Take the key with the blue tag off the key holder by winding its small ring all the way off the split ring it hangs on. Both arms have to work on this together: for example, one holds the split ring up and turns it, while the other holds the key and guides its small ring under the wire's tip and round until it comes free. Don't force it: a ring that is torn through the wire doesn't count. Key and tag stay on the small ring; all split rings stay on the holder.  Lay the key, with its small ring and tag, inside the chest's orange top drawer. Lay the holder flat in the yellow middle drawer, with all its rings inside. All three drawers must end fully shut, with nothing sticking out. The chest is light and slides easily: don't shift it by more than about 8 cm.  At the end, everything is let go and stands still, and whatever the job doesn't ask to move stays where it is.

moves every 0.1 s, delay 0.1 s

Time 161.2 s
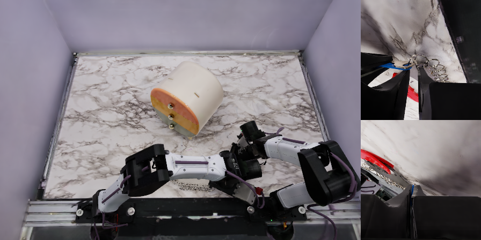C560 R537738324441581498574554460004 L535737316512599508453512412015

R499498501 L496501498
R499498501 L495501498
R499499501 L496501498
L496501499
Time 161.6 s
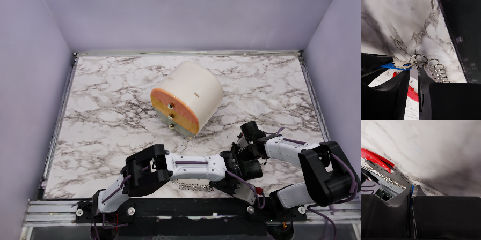C560 R537737324440580499574554460004 L535736315512599508454512412015

L497501499
R499499502 L498501499
R499499502 L498501499
R499500502
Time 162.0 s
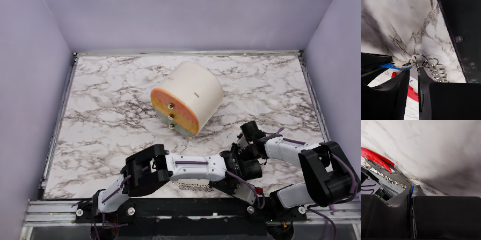C560 R537737324440580498574554460004 L534736315511599508454512412015

hold
R500500502
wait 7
R500500501501500500505 L499501499
L499501498
L499501497
L499502497
L499502497500500500495
L499502497500500500495
R500501500 L499502497500500500493
L499502496499500500495
L501501497500500500495
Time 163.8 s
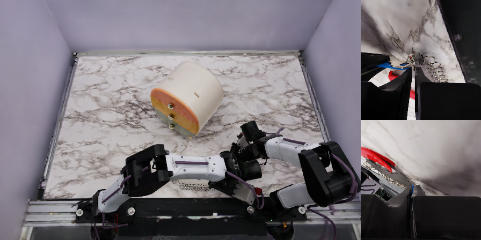C560 R537737325440580499573555461004 L533737315510599508454511412006

R501501497 L502500499
R501501497 L502500500
R501501497 L502500500
R501502497 L502500500500500499505
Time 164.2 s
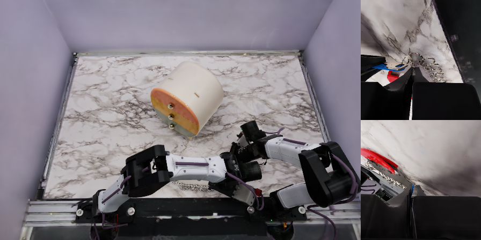C560 R537737325439579500573556461004 L533737314509599508454511412004

R501501497 L502500501
R501501498 L502500501
R501501499 L502500501
R502501499 L502500501
R501501499 L502500501
R501501498 L502500501
R501501498 L502500501
R501501499
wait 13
R501501500 L500499501499500498514
R503501500 L501499502498501496513
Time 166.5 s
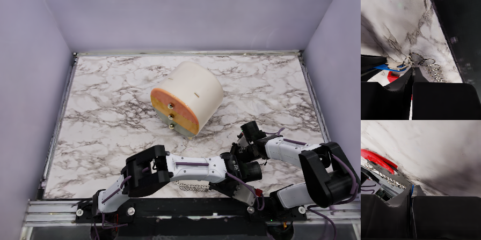C560 R537737325440580499573555460004 L534737314510599507454511412004

R503501500 L501499502498501496511
R502500499 L503496503499501496500
R502500498 L504495503499501496500
R503501498 L505495503499501495500
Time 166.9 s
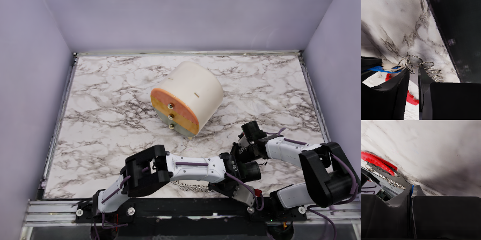C560 R538738325440580500573555459004 L534738314511599506454510412015

R503501498 L507495502499501494500
R503501497 L508495502499502493500
R503501496 L508495502499502493500
R502501496 L508496502499502494500
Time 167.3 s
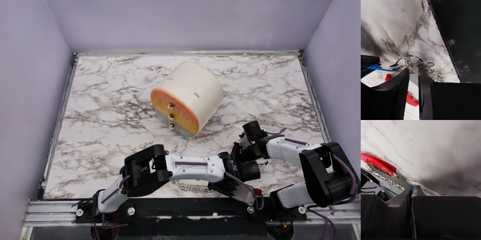C560 R539738325440580501573555459004 L534738314512599505455510411015

R501500496 L508496502499502494500
R501500495 L507496502499501495500
R500500495 L507496502499501495500
R500500496 L507496502500501495500
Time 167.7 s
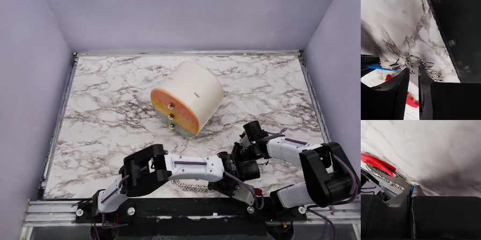C560 R539738325441580501573554459004 L534738314514599504455510411015

R500500496 L507496502500501495500
R500500496 L507495502500501495500
R499500497 L507496502500501495500
R499500498 L507496502500501495500
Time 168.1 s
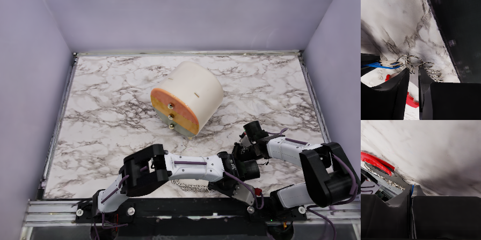C560 R539738325440580500574555461004 L534738314514599504455510411015

L506496502500501495500
L506496502500502496500
L506496502500501496500
L506496502500501496500
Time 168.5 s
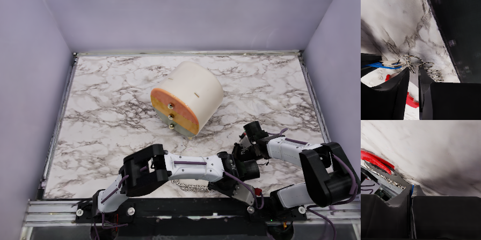C560 R539738324440580499574555460004 L534738314514599504455510411015

L507495502500501496500
L506496502500501496500
L506496502500502496500
L506496502500501496500
L505496502500501496500
L505496502500501496500
L505496502500501496500
L505496502500501497500
L505496502500501497500
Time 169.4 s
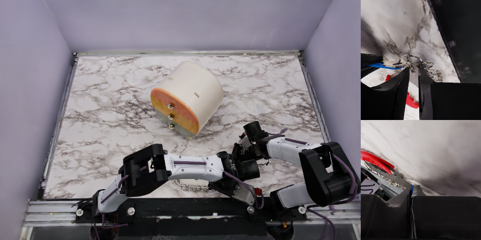C560 R539738324440580499574555460004 L534738314515599504455510411015

R501500500500500500490 L504494502501501499500
R502500500 L504492502502501500500
R503500499 L504491502
R504500499 L505492502
R503500498 L504493502
R502499497 L504494502
R501500497 L504495501
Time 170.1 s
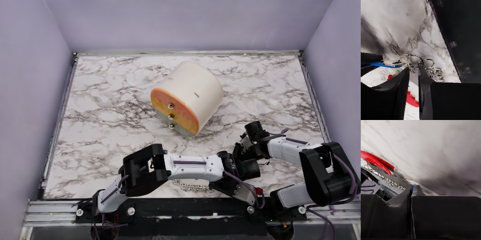C560 R540738325440580500573555460004 L535737314516599503455510412015

R502500497 L505496501
R502500497 L504497501
R502500497 L503498501
R501499498 L502498501
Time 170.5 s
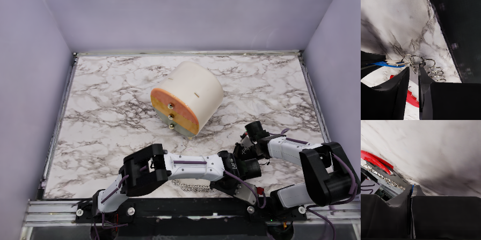C560 R540738324440580499573555460004 L536737314517599504455511412015

L501497502
L501497502
L501497502
L499498501
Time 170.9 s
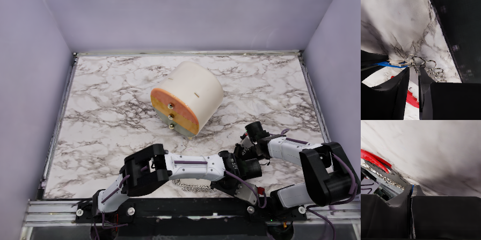C560 R541738324440580498574554460004 L537737314517598504455511412015

R499499502 L497499501501500503500
R499499502 L496500501501500503500
R499499502 L496500501
L496500500
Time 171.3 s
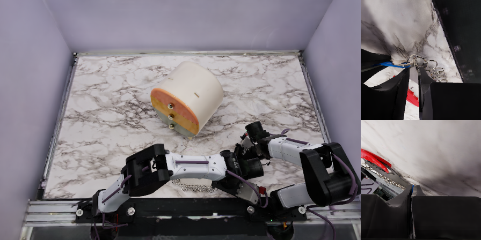C560 R541738324440580498574555460004 L538736314516599504455511412015

L497500500
hold
hold
hold
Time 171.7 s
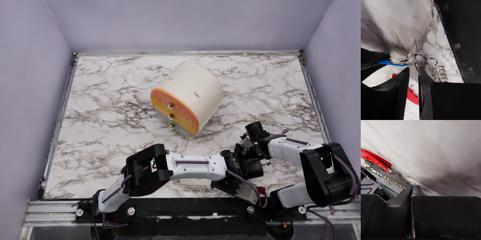C560 R541738324440580498574555460004 L537736315515599505455511412015

hold
L501500499500500500495
L501500499500500500495
L501501499500500500494
L502501499500500500495
L502501500500500500495
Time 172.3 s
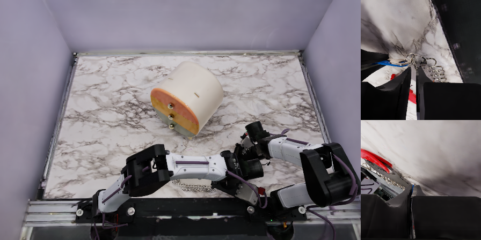C560 R541738324440580499574555460004 L537736314514599505454511412009

L502501500500500500495
L502500500
hold
hold
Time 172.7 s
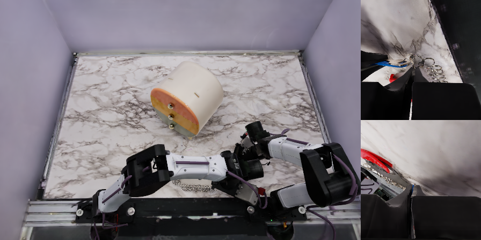C560 R541738324440580499574555460004 L537736314514599505454511412003

L502500500500500499506
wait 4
L500500500
L500499500499500497500
L499498500499500497500
R500500501 L499497500498500496500
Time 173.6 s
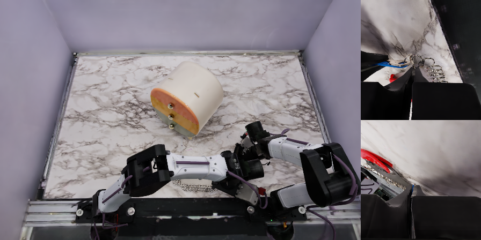C560 R541738324440580499574555460004 L537736314514599505454511412003

L499497500497500494500
R499500501 L499497500496501493500
L498496499494501489500
R499500502 L498496498492502487500
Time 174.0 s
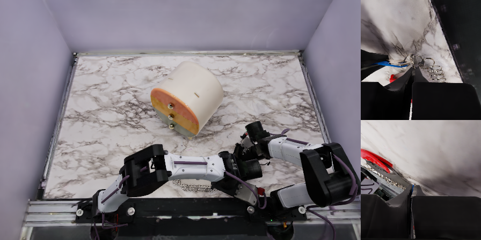C560 R541738324440580499574555460004 L537736314518598505454513412003

R499500503 L498496498490502485500
R498500503 L499495498490502485500
R498500503 L499495498490502484500
R498500504 L499495498490502484500
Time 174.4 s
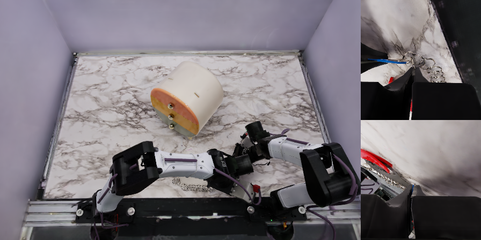C560 R540738324440580499573555460004 L536736314530596499454513412003

R498500504 L499495498491502486500
R498500504 L499495498492502488500
R498500504 L499495498494502492500
R498499504 L499495498495502494500
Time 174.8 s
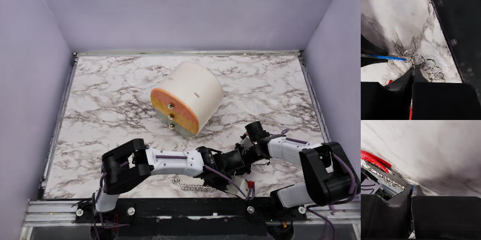C560 R540738324440580499573555459004 L535736314540591493455513412003

R498499503 L499495498496502496500
R498499502 L499495498497501496500
L498495498497501497500
L498495498497501497500
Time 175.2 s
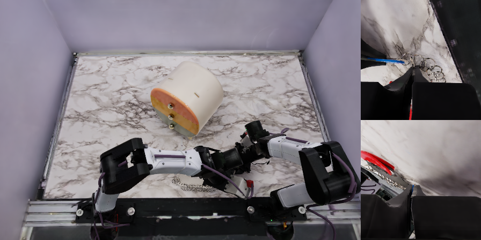C560 R540738325440580499573555460004 L536736314542590491454512412003

L499495498
L500496499
L500497499
L501497500
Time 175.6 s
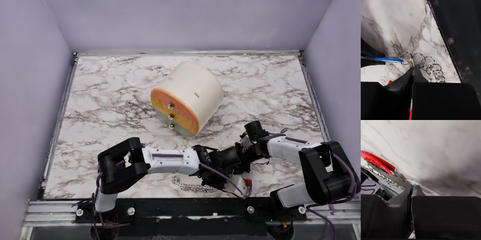C560 R540738325440580499573555460004 L535735314544589488454511412003

L500498500
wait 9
R501501501
R500501502
R500501503
R500501504
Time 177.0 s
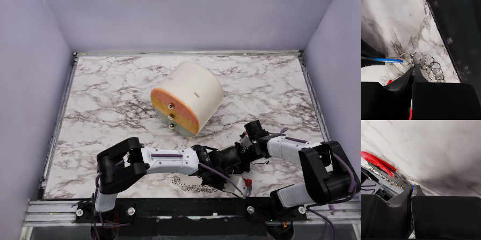C560 R540738325440580499573555460004 L535735314544589488454511412003

R500501504 L500500501500500499500
R500500504 L500500501499500497500
R500500504 L499500501496500492500
R500500503 L500499500494501489500
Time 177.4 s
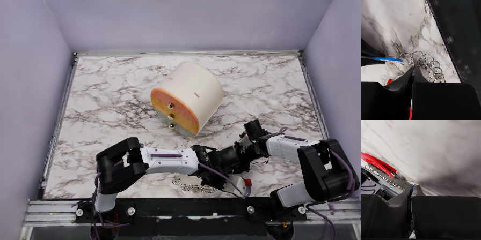C560 R540738326440580499573555460004 L535734314545588488454511412003

R499500503 L501500499492502486500
R499500503 L503499497492503485500
R499501502 L504500496492503487500
L505500495493503489500
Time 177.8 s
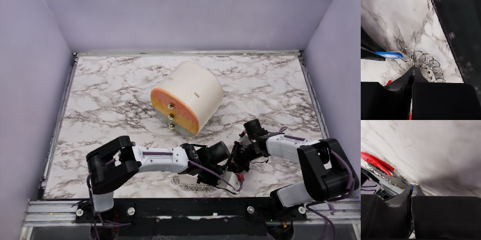C560 R539738326440580499573555460004 L533734315555582484456512411003

L505500495494503492500
L505500495496503495500
L505499495497503496500
L504500495498502497500
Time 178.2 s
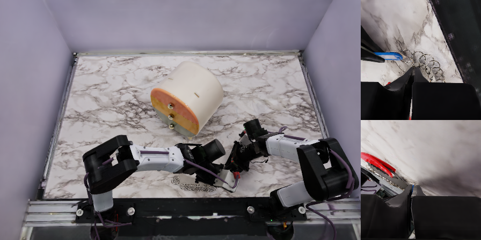C560 R539738327439580499573555460004 L533734315560578481456512411003

L504500496498502498500
L503500497
L502500497
L502501498
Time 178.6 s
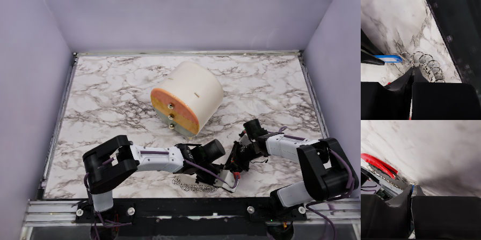C560 R539738327440580499573555460004 L534734315561576479455512411003

L502501498
L501501498
L502500498
L501501498
L501501499
L501501499
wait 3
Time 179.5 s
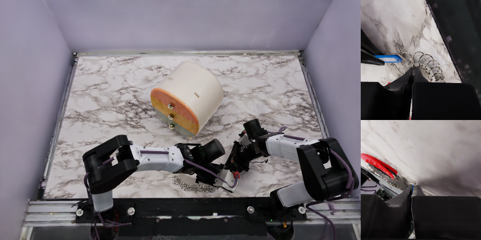C560 R539738327440580499573555460004 L534734315561576478455511411003

R500500500 L501501501499500498500
L500501500498500496500
R500500501 L500500500496501493500
L500500498495502490500
L500498498494502488500
R499499501 L499497498494502487500
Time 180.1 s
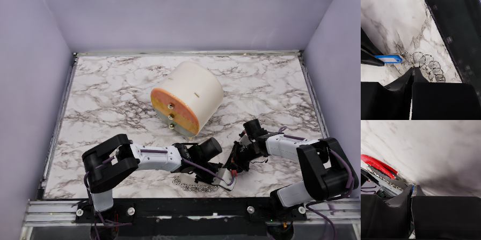C560 R539738327440580499574554460004 L534734315566571475455510411003

R499499502 L499496497494502487500
R499499502 L499495497494501487500
R499499502 L499494497495501489500
R499499503 L499494497496500491500
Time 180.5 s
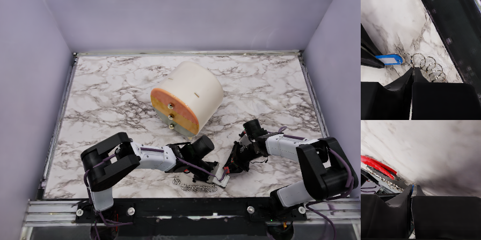C560 R539739326440580499574554460004 L534735315573561469454511412003

R498498503 L499494497497500494500
R499498503 L499495498497499497500
R498498503 L499495498498499498500
R498498503 L499495498
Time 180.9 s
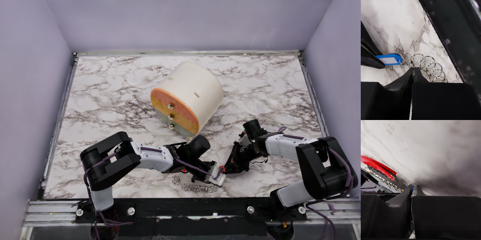C560 R539739326440580498574554460004 L534734315576556467454512412003

R499498503 L499496498
R499498502 L499496499
R499498502 L499496499
L499496499
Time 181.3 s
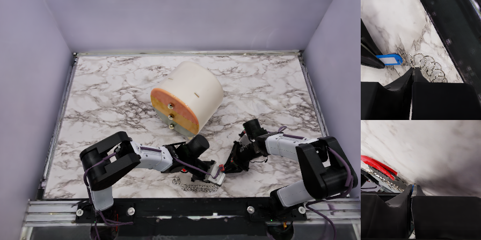C560 R539739327440580499574554460004 L533734315577555468455511411003

L499497499
hold
hold
hold
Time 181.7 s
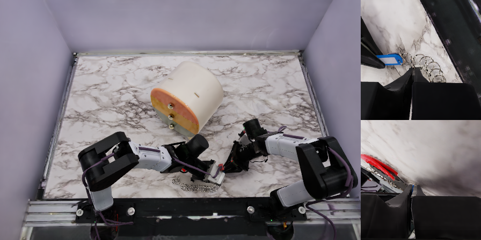C560 R539738327439580498573555460004 L533733315577555468456511411003

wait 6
L500500499
L500499499499500499500
R500501500 L500498499499500498500
L500497499498501497500
L500496499498501496500
L500496499497501496500
L500495499497501495500
L500495499497501496500
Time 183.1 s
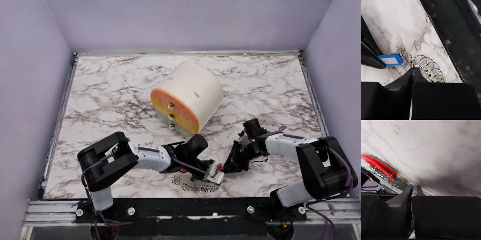C560 R539738327439579498573555460004 L533733315578554468456512411003

L500495499497501496500
L500495498497501497500
L500496498498500497500
L500496498498500497500
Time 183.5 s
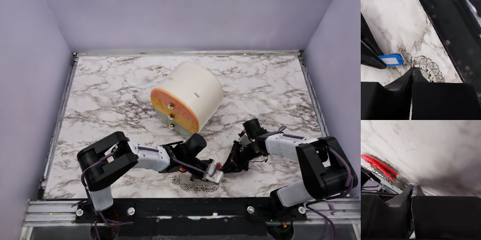C560 R539738327439579498573555459004 L533732315579552467456512411003

L500497498498500498500
L501497499
L501497499
L501498499
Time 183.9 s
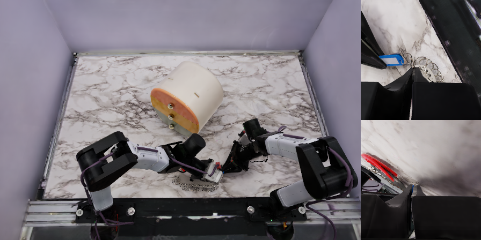C560 R538738327439579498573555459004 L533732315580551467456511411003

L501498499
L501498499
L501499499
L501499499
L501499499
L501500499500501500509
hold
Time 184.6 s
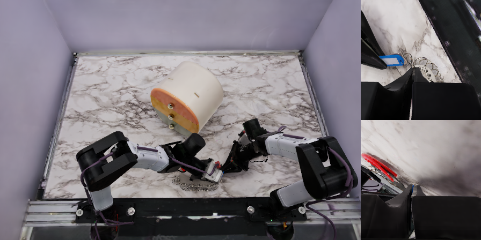C560 R538738327439579498573556459004 L533732315580550467456511411003

L501502499501501501500
L501504499
L501505500502500503500
L501506500502500503500
L501505500502500503500
L501506500502500503500
L501506500502500503500
L501505500502500503500
L500506500501500503500
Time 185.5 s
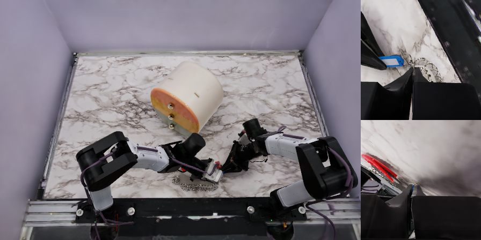C560 R538738327439579499573555460004 L533731315580550467456511411004

L500506500501500503500
L500506500
L499506500
L499506501
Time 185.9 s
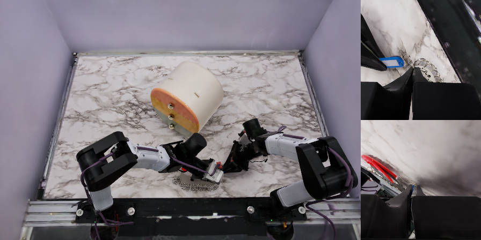C560 R539738327439580499573555460004 L533731315579551467455511411004

L498505500
L498505500
R498499499 L498504500
R498498499 L498503501
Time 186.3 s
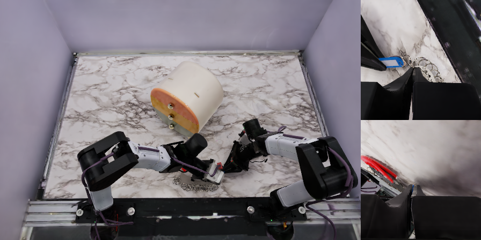C560 R539739327440580499574555460004 L534732315579551467455511411004

R498498499 L498503501
R498498499 L498502501
R498498499 L498502501
R498498499 L498502501
R498498498 L498502501
R498498497 L498502501
R498497497 L499502501
R498498497 L499502501
R499498497 L499501501
R499499497
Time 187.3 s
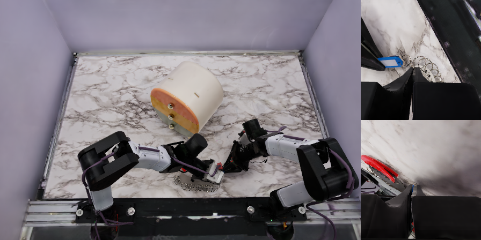C560 R539738327440580500574555461004 L533732315579552466455511411004

R499498497
R499499497
R499499497
R499499497
R499499497
R499499497
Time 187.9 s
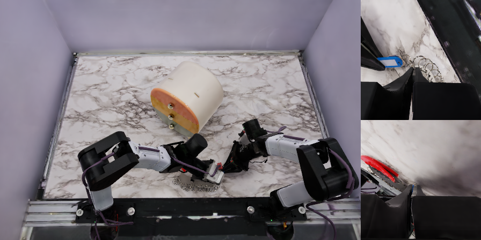C560 R539738327440580500574555461004 L533732315579552466455510411004

R499499497
R499499498
R500499498
R500499498
R500499498
R500499498
R500499498
R500499498
R500499498
R500499498
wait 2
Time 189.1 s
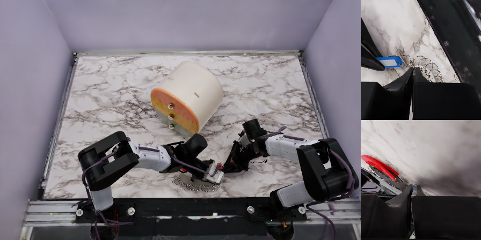C560 R539738327440580500573555460004 L533732315578552466455510411004

hold
hold
hold
hold
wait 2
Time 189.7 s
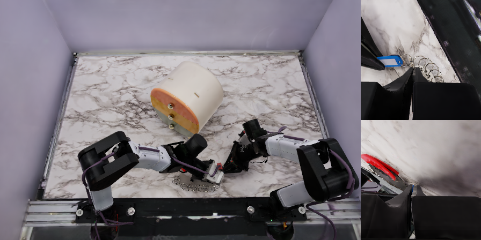C560 R539738327440580499573555460004 L533733315578552466455510411004

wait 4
R500501500499500498497 L501501501501500500500
R500501500498500496497 L501502500502500501500
R501501500498500495497 L501503500502499502500
R501501501497500493497 L501504500502499503500
